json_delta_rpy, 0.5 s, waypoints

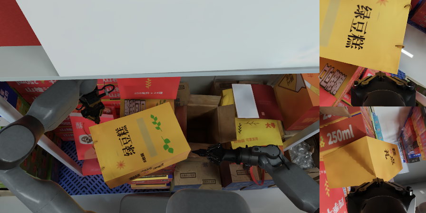R 363 -91 -26, 8 99 -13, -97 11 21, 0. L 460 317 -13, -20 -6 -98, -59 81 7, 0. Camera 33 57 1077, 43 0 -90, 4 -100 2

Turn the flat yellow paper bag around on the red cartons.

{"right": {"position": {"x": -7.9, "y": -3.1, "z": -1.0}, "rotation": {"roll": -0.2, "pitch": 0.1, "yaw": -0.1}}, "left": {"position": {"x": 8.2, "y": 5.0, "z": 1.7}, "rotation": {"roll": 0.0, "pitch": -0.4, "yaw": 0.3}}}
